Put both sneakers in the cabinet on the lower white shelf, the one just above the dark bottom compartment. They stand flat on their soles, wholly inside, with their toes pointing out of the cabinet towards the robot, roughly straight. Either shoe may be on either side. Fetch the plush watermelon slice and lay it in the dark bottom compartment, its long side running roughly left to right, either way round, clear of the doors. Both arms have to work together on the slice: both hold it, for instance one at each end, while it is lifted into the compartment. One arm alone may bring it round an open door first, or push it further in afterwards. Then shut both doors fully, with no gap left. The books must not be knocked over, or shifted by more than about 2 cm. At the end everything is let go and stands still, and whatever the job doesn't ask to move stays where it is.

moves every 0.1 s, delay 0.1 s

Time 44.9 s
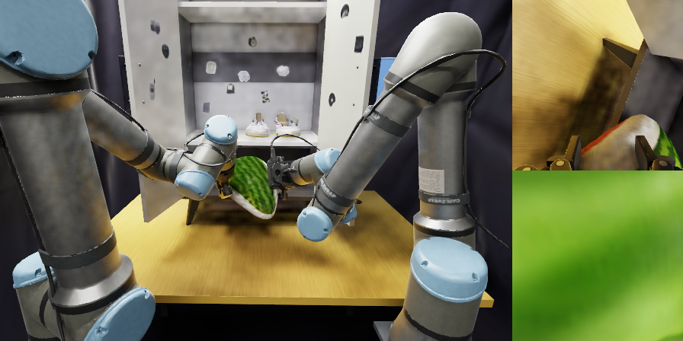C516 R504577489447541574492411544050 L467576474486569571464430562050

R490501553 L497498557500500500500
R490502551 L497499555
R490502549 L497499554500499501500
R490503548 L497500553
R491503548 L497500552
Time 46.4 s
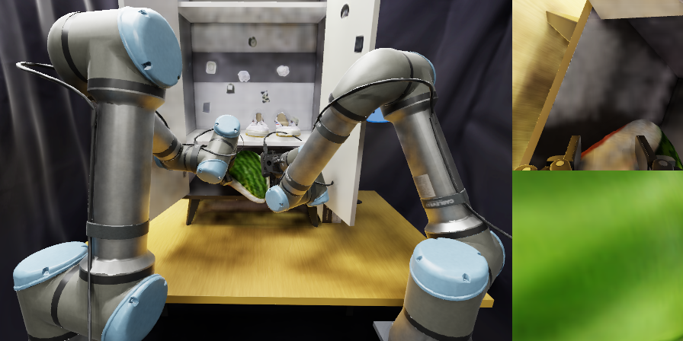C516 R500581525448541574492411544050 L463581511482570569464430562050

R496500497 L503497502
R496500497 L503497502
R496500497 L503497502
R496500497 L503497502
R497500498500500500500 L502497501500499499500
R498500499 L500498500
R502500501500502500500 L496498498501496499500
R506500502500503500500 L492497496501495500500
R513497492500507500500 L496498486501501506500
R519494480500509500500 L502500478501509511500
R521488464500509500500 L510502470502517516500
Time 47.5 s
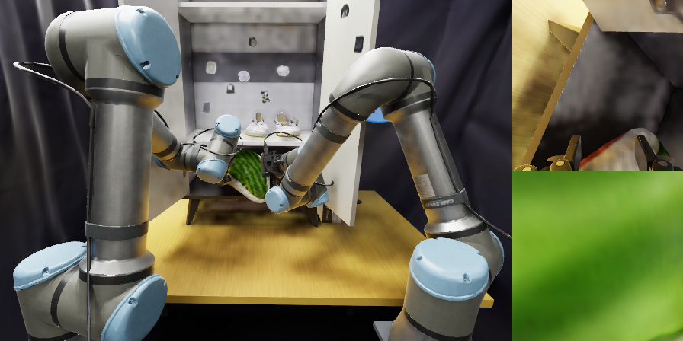C516 R504581523453542578495411545050 L462580507479568570468427561050

R522486457500508500500 L511501469502519518500
R518481444500505500500 L513502469503518517460
R516479436500503500500 L513502472503516514460
R513476430 L514504477504510506460
R513477430500501500500 L515506480504506502468
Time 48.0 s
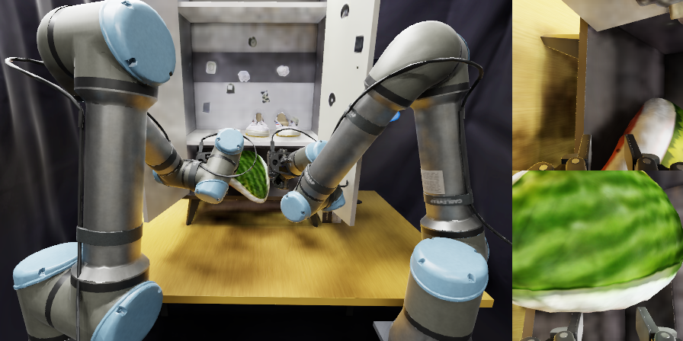C516 R512573498460542581498411545050 L467582494483560578501421562016

R518482433497496496460 L515506483505502498485
R523487437493492491460 L516507483504502499491
R531494440489487486460 L516505491503501499500
R533497441487485485470 L517504498502501499500
R536500442487485484487 L522503507502501499500
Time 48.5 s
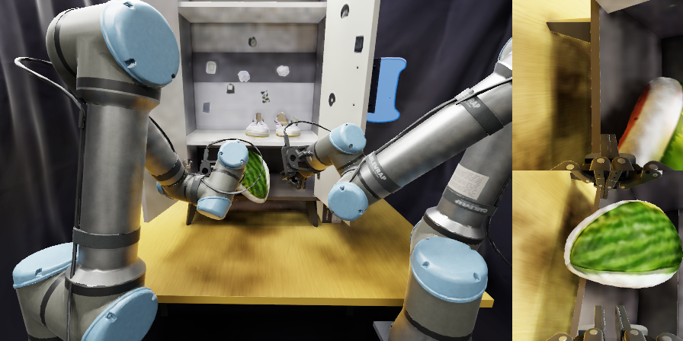C516 R522568469457557570479418554007 L474584489486556582501418557000

R536500443487486484493 L528501510503502498500
R540501444487486483500 L537500512504504498500
R543500444487486483500 L542499512505505497500
R551500446489484484500 L545499514505505497500
R557499448490482485500 L544499516505505497500
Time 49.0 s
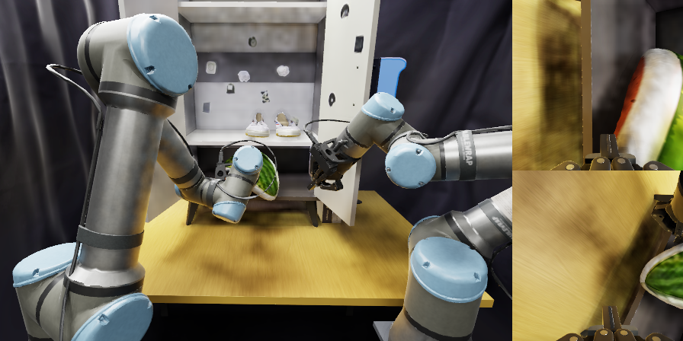C516 R541569444463580546447441560000 L490584494493551586501414552000

R564498460494479489500 L542499519505505497500
R566497469497478491500 L541500521505505497500
R560497488502481495500 L540500524505506497500
R552497498505485497500 L539500526505506497500
R541498518507489501500 L537499529505506497500
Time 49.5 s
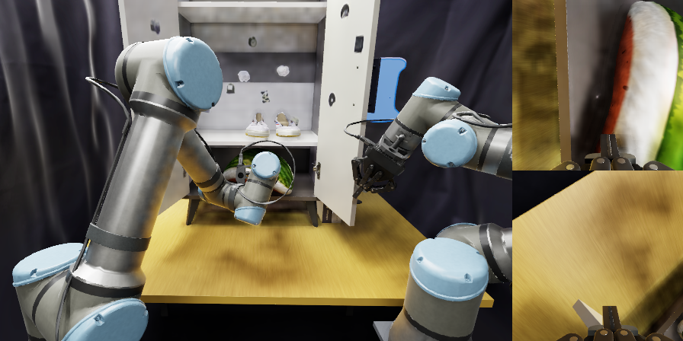C516 R568569432462587532424451542000 L508584503503545589501411545000

R536497528508490503500 L535499530504506497500
R521498545506488507500 L532500532504506497500
R510495554506486510500 L530500534504506497500
R496497557504485512500 L526500534504505497500
R490497552504485512500 L523500532503505498500
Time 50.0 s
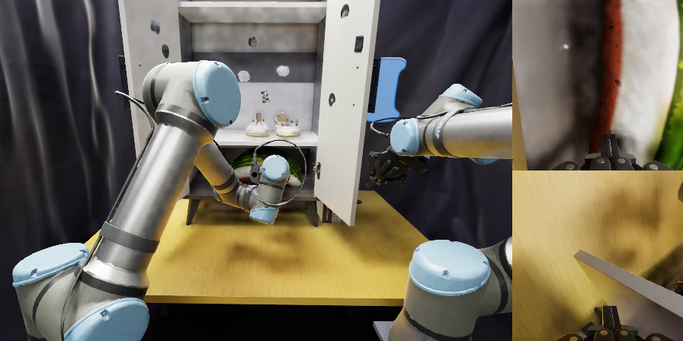C516 R576567451447578532424439522000 L522583517513538591500408539000

R489497537503489509500 L517500528501505498500
R492497526502492507500 L515500525500504499500
R497498511501497503500 L511501520500503499500
R499499505 L510501518500503499500
L506501512
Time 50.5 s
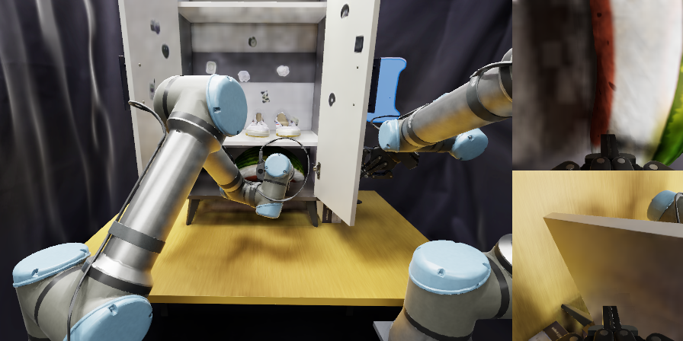C516 R573567462436572527428432512000 L529583527519537591501407538000

L504500509
L502501504
L501501502
hold
hold
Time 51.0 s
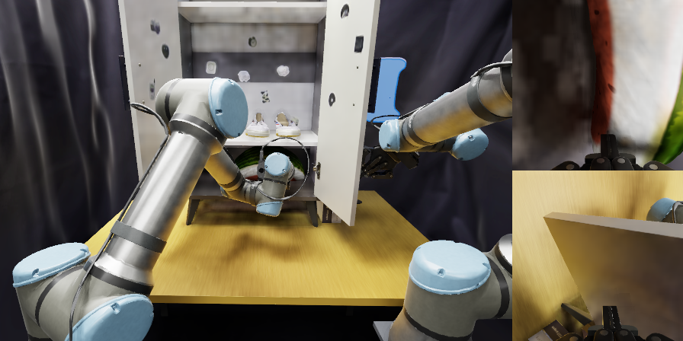C516 R573566462436572527428432512000 L530584530520537591501407538000

L498500494
L496498487
L491494468
L488489455
L484488444
L483487443
L479487442498500501500
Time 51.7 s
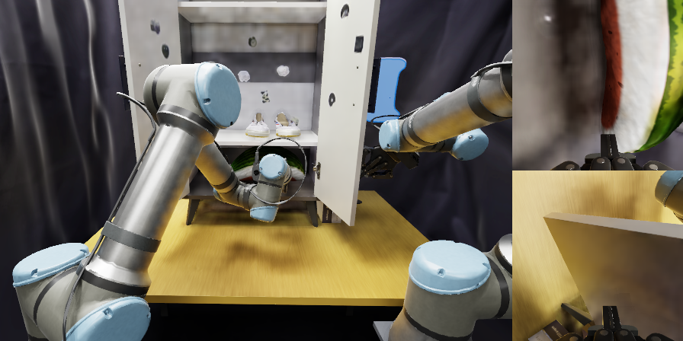C516 R573566462436572527428432512000 L524581511520537591501408538000

L475486443496500502500
L460485447488499505500
L449484450483498507500
L440483451479499510500
L440484451480500510500
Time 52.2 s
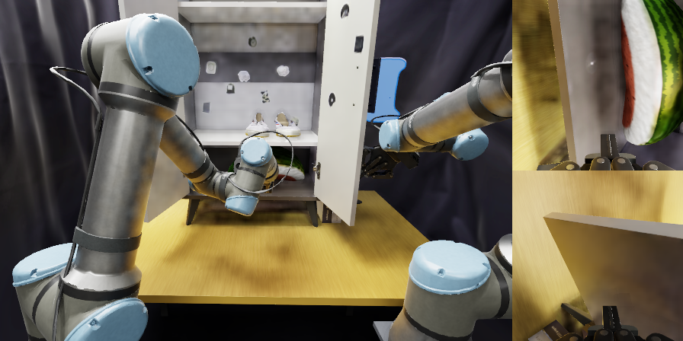C516 R573566462436572527428432512000 L505575487515555582508417555000

L440485451482503511500
L440485451483504510500
L440486450484506509500
L440486450484506508500
L441487450486507506500
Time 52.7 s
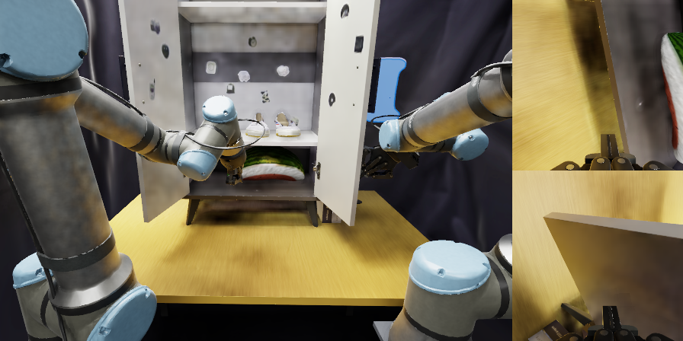C516 R573566462436572527428432512000 L478569465509577563524437574000

L441487450487507505500
L440488450490507504500
L439490452491506503500
L438493456493505502500
L438495459493503502500
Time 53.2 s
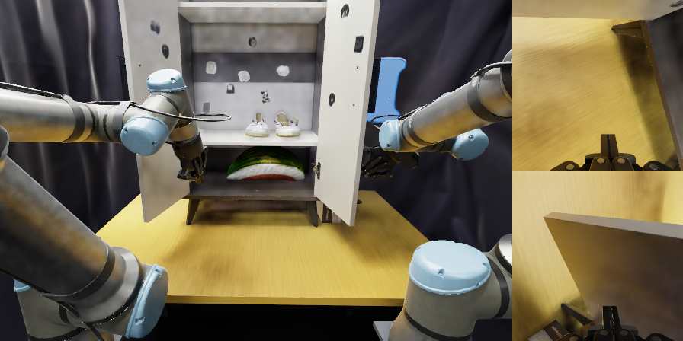C516 R573566462436572527428432512000 L451564444509587548535452580000

L441498467493503502500
L444500473493502502500
L445502483492504501500
L446502488492505500500
L445503498493510497500
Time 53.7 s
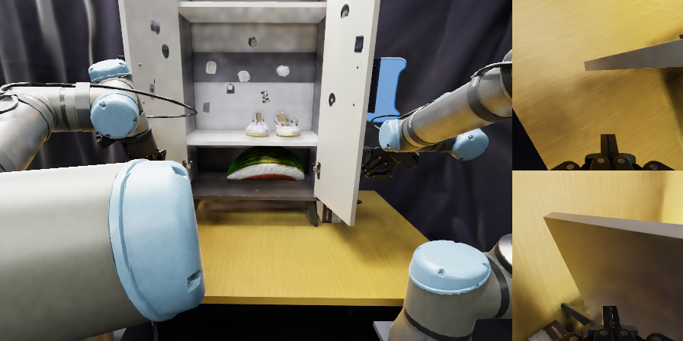C516 R573566462436572527428432512000 L425564433510593536541463583000

L444502503495513494500
L447502521500520488500
L453502535503524482500
L476502555508528478500
L495502565510529477500
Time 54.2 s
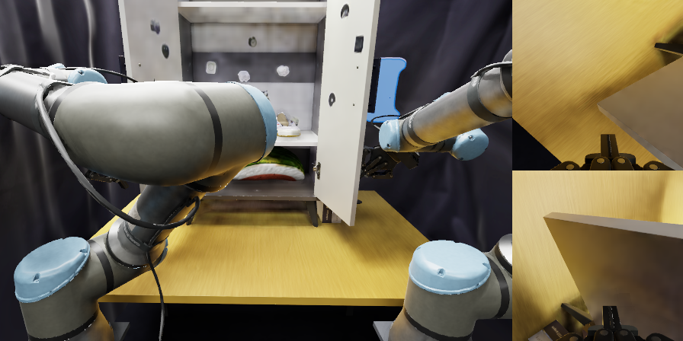C516 R573566462436572527428432512000 L403565443538588529556453568000

L513501563511525481500
L516501554510521485500
L515500535507513491500
L511500524505509494500
L505500510502503497500
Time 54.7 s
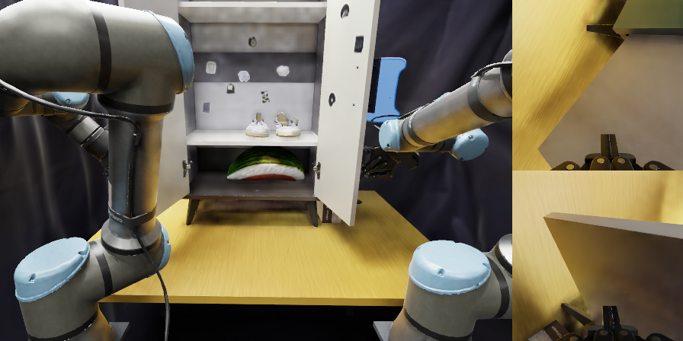C516 R573566462436572527428432512000 L409566465564573525560433543000

L502500505
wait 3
R496500499 L504499499
R492500498500501500500 L508500498
R482501495500503501500 L518500495501498500500
R474501493500504501500 L525501492501497500500
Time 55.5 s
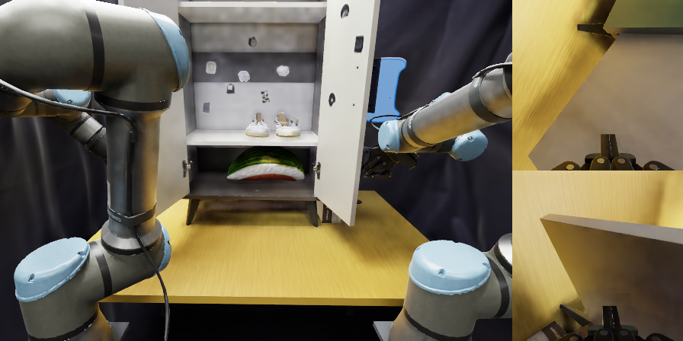C516 R571566461436572528428432513000 L412566465565572525559431542000

R462501489500507501500 L537500491501493500500
R456501488501510501500 L543500491501491499500
R448501492501513502500 L553502494501487498500
R445501498501515502500 L556504497502485497500
R441500508501516503500 L560504502502484497500
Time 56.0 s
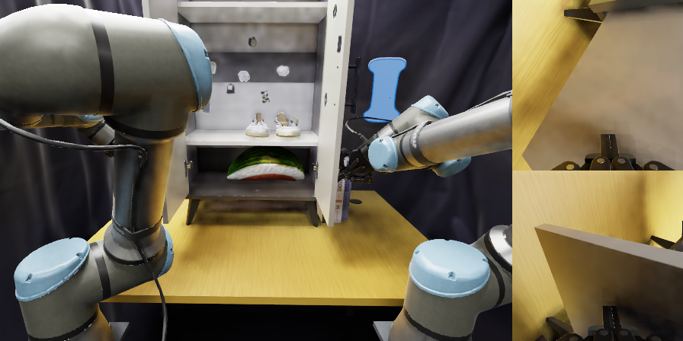C516 R551567458440570539433430523000 L432566462561570536551430549000

R441500514502516503500 L560503505502484497500
R444500523502516502500 L559501513501485497500
R447501527502516502500 L556501518501485497500
R453500533502516502500 L550501527501485498500
R456499536502515502500 L545502531501485498500
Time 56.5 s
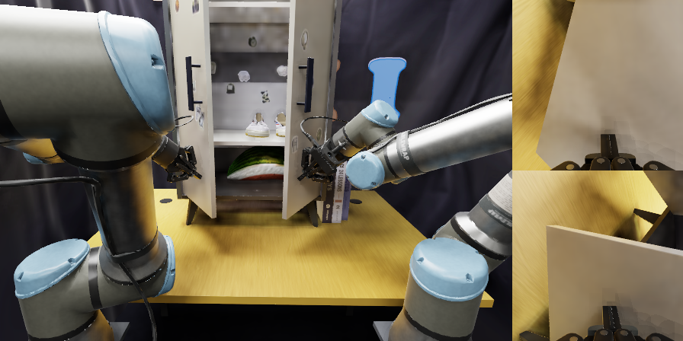C516 R527567468450566555443426537000 L457566469553566553535426557000

R464499538502514501500 L538502535501486498500
R469500538502513501500 L533500536502487498500
R477500536502512501500 L526500535502488499500
R479499535501511501500 L522500535502489499500
R483498531501510501500 L516500532501490499500
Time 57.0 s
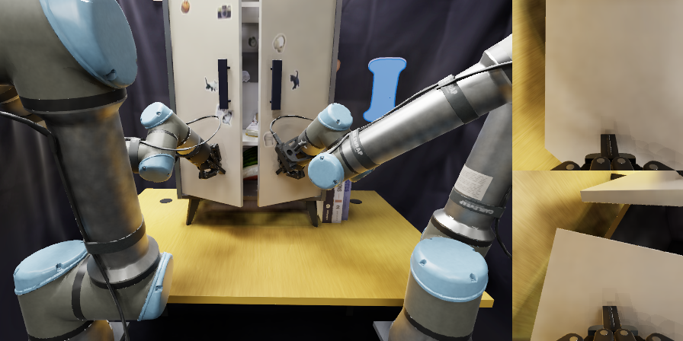C516 R514567484461564566453425546000 L471567484543564564522424561000

R485497529501509501500 L513500531501491499500
R488498525502507501500 L509500526501492499500
R489497522502506501500 L508500524501493499500
R492499519501505501500 L505500519501494499500
R493498517501505501500 L505500518501494499500
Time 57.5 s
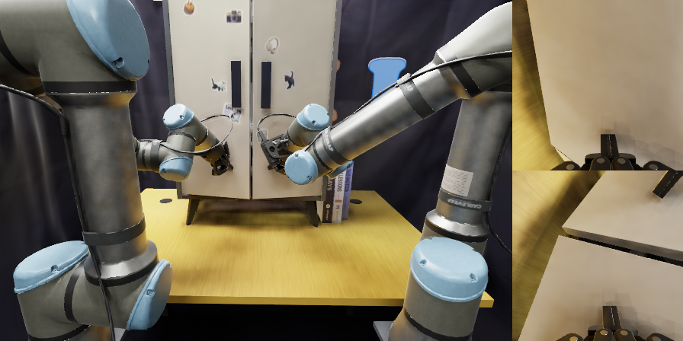C516 R509566496468562571459423549000 L475567496535562570513423563000

R494500514500505500500 L503500514501495500500
R495499511501504500500 L503500512501496500500
R496500507 L501500507
R497500505 L501500505
R498499503 L501500502
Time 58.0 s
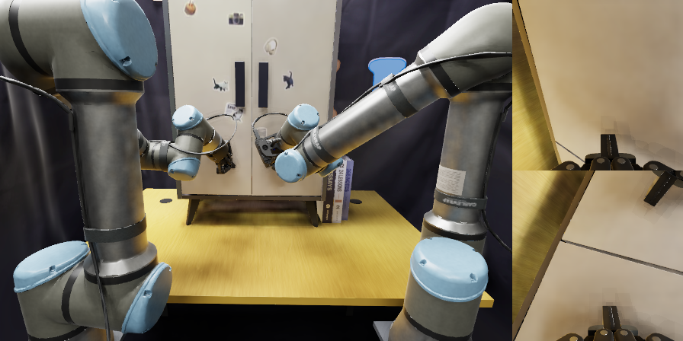C516 R507566500471562573462423550000 L476567501532562572509422562000

R499499502
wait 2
R502498494 L498498494
R504496488 L495497488
R511493473 L487493473
R515490462 L482490463
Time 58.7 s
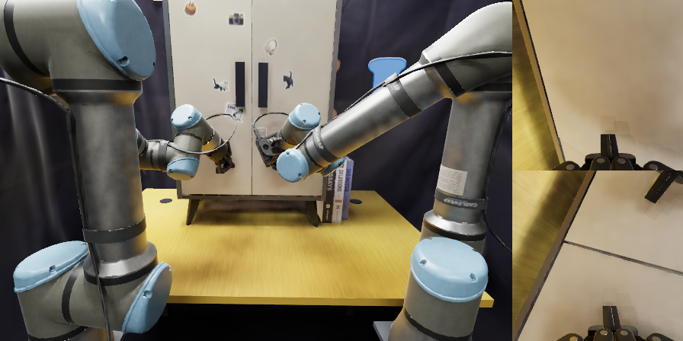C516 R509565497471562573462422550000 L475566498532561572509422562000

R520487453 L478487453
R520486452 L478487452
R518488457 L480489457
R515490462 L483490463
R510494475 L489494475
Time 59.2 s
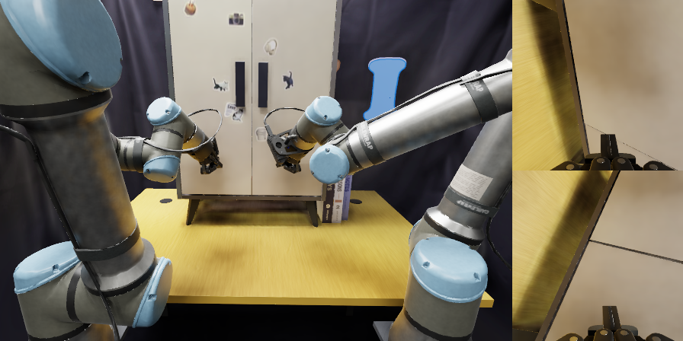C516 R517560477471562573462422550000 L465561478532561572509422562000

R507496483 L492496482
R503498493 L497499492
R501499496 L498500496
hold
hold
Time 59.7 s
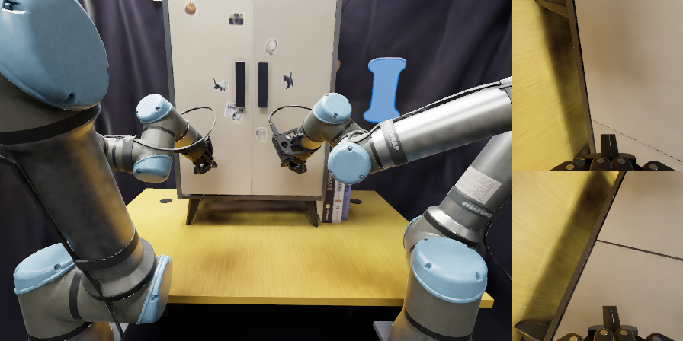C516 R518558473471562573462422550000 L463559474532561572509422562000

hold
R500500500500501500540 L500501499500499500540
R500500500500501500540 L500501499500499500540
R500500500500501500540 L500500500500499500540
R500500500500500500540 L500500500500500500540
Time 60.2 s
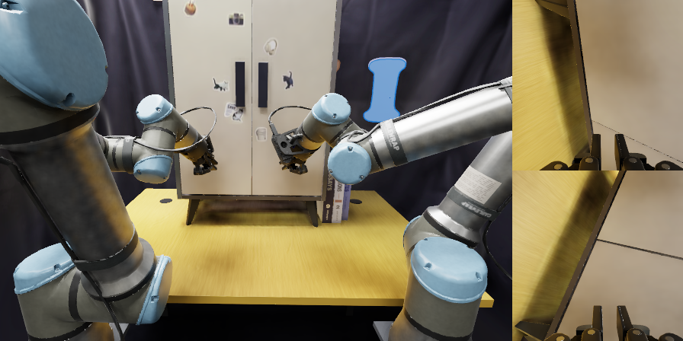C516 R519559473472562574462422551029 L463559474531561573509422562028

R500500500500500500540 L500500500500500500540
R500500500500500500540 L500499500500500500540
R500500500500500500531 L500499500500500500534
R500500500500500500517 L500499500500500500520
L500499501500500500507
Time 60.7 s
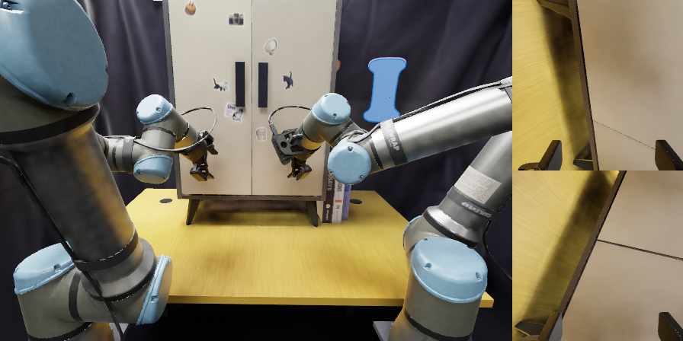C516 R518559472472562574462422550087 L463560474531562572509422562087

hold
hold
hold
hold
hold
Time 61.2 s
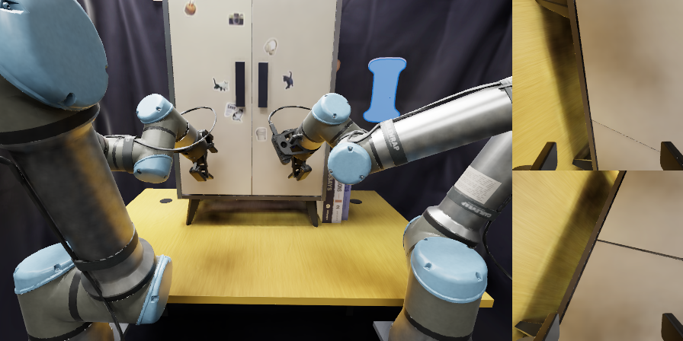C516 R518559472472562574462422550087 L463559474531561572509422562088

hold
hold
hold
hold
hold
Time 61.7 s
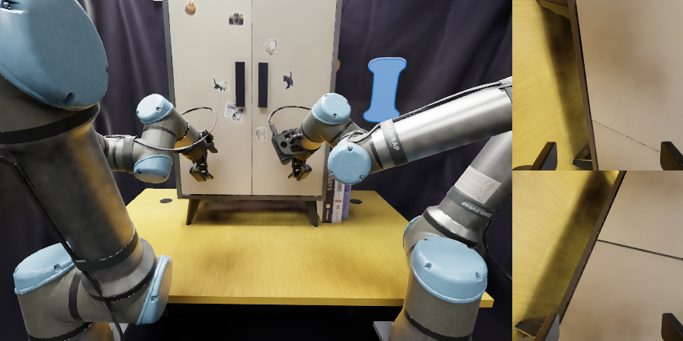C516 R518559472472562574462422550087 L463560474531562572509422562088

hold
hold
hold
hold
hold
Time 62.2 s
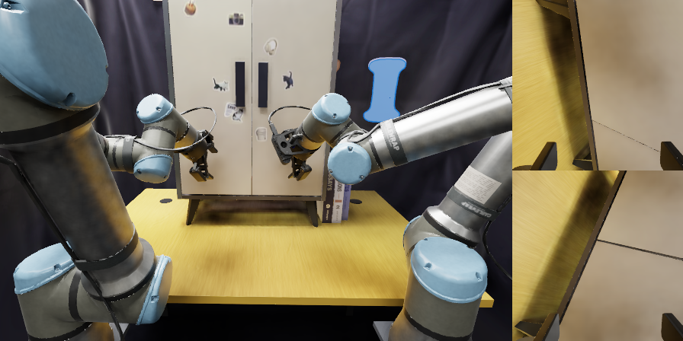C516 R518559472472562574462422550087 L463560474531562572509422562088

done
